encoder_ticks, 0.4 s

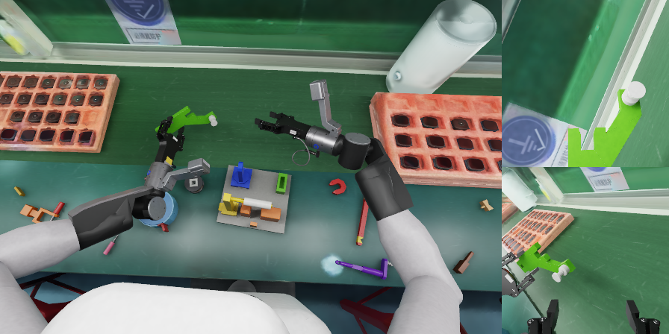R joints 23 37 -32 -84 63 31 26, 525 -63 169, 48 82 -32, 61 -57 -54, 69. L joints -37 54 88 -99 -13 23 48, 511 209 132, 99 -9 -15, -17 -41 -89, 44. Camera 142 -32 841, 33 1 -94, 4 -100 0
2314,2472,1684,1088,2761,2406,2345,69,1627,2663,3045,919,1895,2312,2600,44

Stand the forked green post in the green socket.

2392,2370,1641,1199,3033,2471,2125,70,1627,2663,3045,919,1895,2312,2600,28
